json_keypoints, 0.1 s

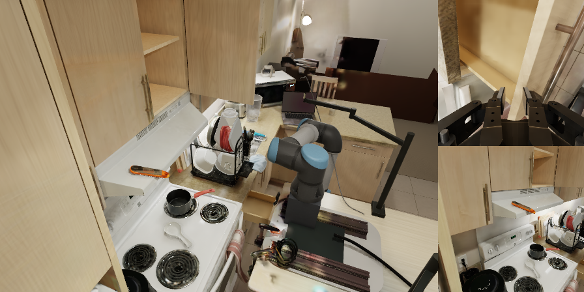R 169 -422 -45, 59 30 -75, -74 -18 -65, 25. Camera 6 1056 1392, 32 -77 -55, -93 -38 0
{"arm": {"points": [98.6, -458.0, 44.7, 186.0, -418.3, -30.8, 152.6, -426.6, -60.2]}}

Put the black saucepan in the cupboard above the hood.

{"arm": {"points": [192.0, -429.2, 82.8, 283.5, -375.7, 20.3, 255.3, -400.7, -18.7]}}
